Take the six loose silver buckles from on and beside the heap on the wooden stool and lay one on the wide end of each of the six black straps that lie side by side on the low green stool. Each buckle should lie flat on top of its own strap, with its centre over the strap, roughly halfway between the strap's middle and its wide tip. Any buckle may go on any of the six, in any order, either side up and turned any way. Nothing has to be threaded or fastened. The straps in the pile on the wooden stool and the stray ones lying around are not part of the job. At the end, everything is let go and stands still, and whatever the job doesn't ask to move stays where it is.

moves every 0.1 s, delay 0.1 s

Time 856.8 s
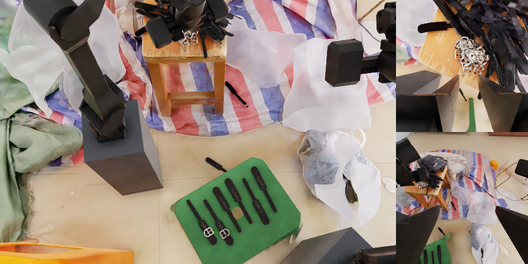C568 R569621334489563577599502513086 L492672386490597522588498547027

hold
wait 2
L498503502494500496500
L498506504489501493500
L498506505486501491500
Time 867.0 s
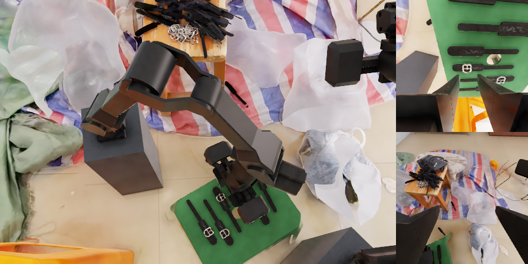C568 R569621334489563577599502513086 L513702293473595485549500413027

L513493521499499498500
L517490533498498497500
L520488544498497495500
L521485554499497494500
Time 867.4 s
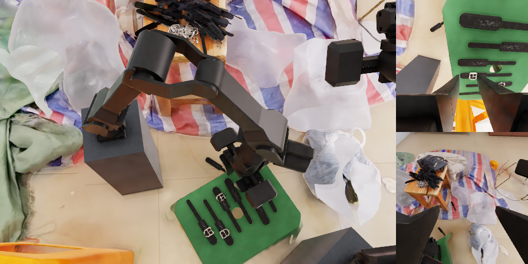C568 R569621334489563577599502513086 L518700300475595483550497414027

L518483564499496494500
L513481572500496493500
L506479577500496492500
L498478581501496492500
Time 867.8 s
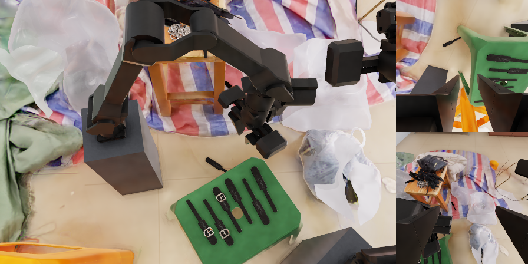C568 R569621334489563577599502513086 L525693324484597479555491417027

L489478583503496493500
L479478582504495494500
L471478578504496494500
L464478572504496495500
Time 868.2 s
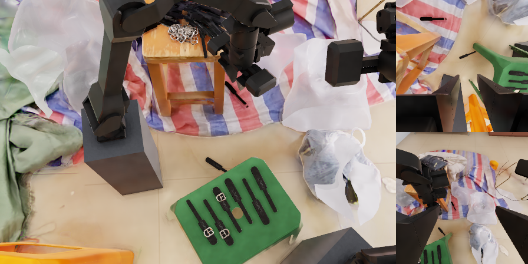C568 R569621334489563577599502513086 L519684361497598481559487420027

L459479565505496496500
L457481556505497497500
L456483547505497498500
L460485538504497499500
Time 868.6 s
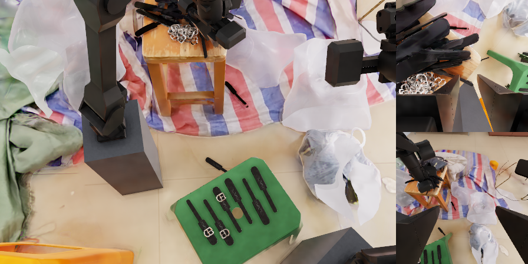C568 R569621334489563577599502513086 L503676385503599487563488423027

L466488528504498499500
L474491519503499499500
L484495511
L494498504
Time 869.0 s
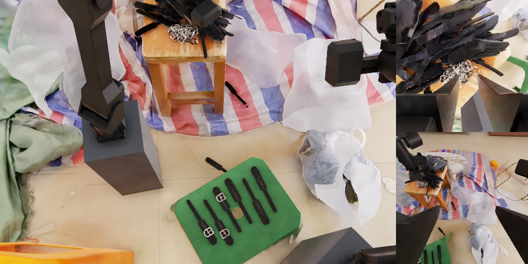C568 R569621334489563577599502513086 L492672395505599491564490424027

hold
hold
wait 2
L501505500
L502512500
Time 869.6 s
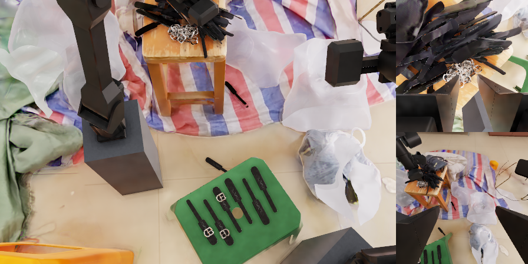C568 R569621334489563577599502513086 L490672396505599491564490424027

L501515500500501499500
L501515499500502499500
L501515499
L501514499
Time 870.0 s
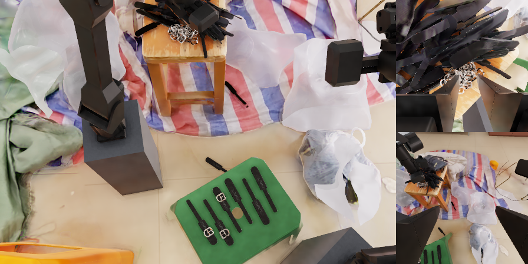C568 R569621334489563577599502513086 L491677396506599491563489423027

L502512499
L501508500
L500505500
L500502500500500500495
